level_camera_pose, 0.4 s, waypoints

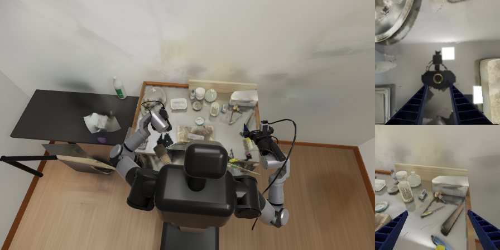R 401 1045 599, -16 26 95, 99 -1 17, 103. L -144 1203 640, 4 93 36, 100 -1 -9, 41. Camera 1240, 1 87 49, 100 -1 0
R600761400484526595599499517103 L464801410504593536600499491041

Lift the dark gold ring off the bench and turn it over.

L463802411502594534600500492040
